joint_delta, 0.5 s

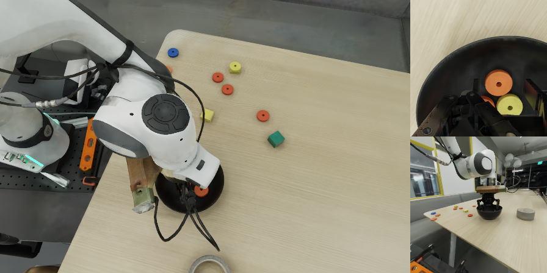R joints -4 1 -11 -142 1 144 -37, 459 -122 30, 0 0 -100, -35 94 0, 56. Camera 536 -342 731, -4 46 -89, 100 9 0

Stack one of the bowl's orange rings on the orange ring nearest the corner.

R496504504506502498498501
